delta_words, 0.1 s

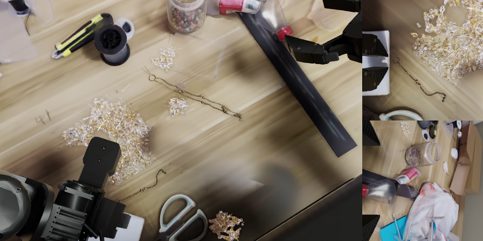R 223 649 374, -58 62 53, 68 1 73, 108. L -133 763 13, 1 100 -1, 95 -1 -32, 18. Camera 779, 0 97 26, 100 0 0

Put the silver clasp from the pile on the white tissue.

L right 0 tipaway 0 close 6
